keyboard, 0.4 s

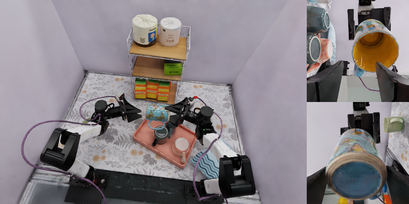R 90 712 422, -88 3 48, 1 100 -5, 85. L -56 742 435, 96 0 27, 0 -100 1, 52. Camera 968, 2 83 56, 100 -3 0

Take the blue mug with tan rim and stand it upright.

R> f1 x18 L> r1
